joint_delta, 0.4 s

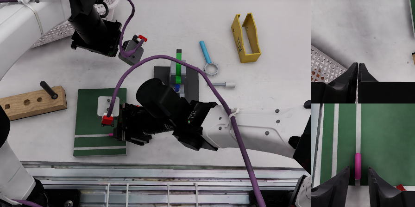R joints 60 104 50 19 -27 -18, 167 114 45, -2 85 -52, 100 3 2, 25. L joints -22 108 92 -66 4 87, 367 176 111, 10 -12 -99, -93 34 -13, 5. Camera -3 17 690, 36 1 -93, 1 -100 -1

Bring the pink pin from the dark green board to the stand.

R498501496498495502475 L500499500500500500499
